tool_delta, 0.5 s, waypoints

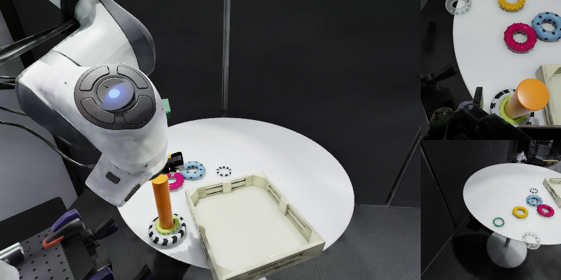R -139 328 409, -15 77 62, 96 -2 26, 88. Camera 536, 0 49 87, 100 0 0

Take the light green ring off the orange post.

R416505546501506503500
